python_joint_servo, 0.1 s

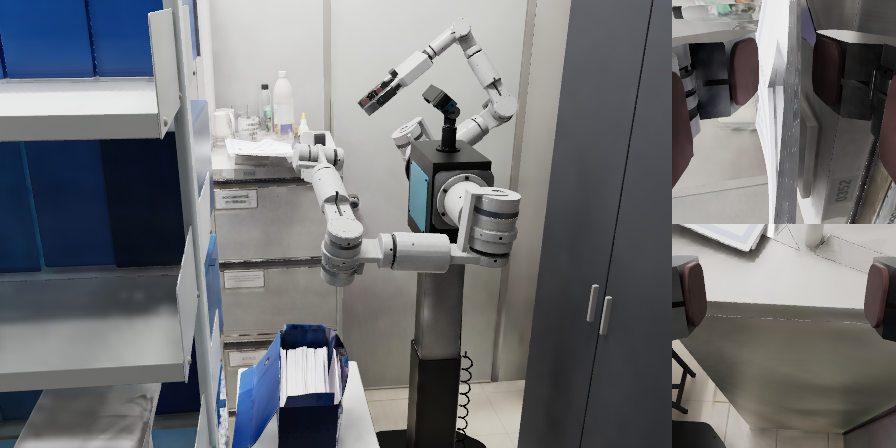R joints 149 77 67 84 -15 99 -27, 174 -513 760, 78 1 -63, 1 -100 0, 101. L joints -5 89 -17 -83 97 -29 -98, 436 -305 640, 21 -96 -19, 3 20 -98, 41. Camera 517 1777 1149, -10 -93 -34, -99 10 0
right.servo_j([2.597, 1.342, 1.162, 1.458, -0.254, 1.723, -0.464])
right.gripper.move(0.101)
left.servo_j([-0.087, 1.553, -0.301, -1.443, 1.693, -0.512, -1.702])
left.gripper.move(0.041)

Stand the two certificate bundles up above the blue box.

right.servo_j([2.598, 1.346, 1.165, 1.461, -0.250, 1.723, -0.460])
left.servo_j([-0.106, 1.563, -0.293, -1.447, 1.728, -0.515, -1.753])
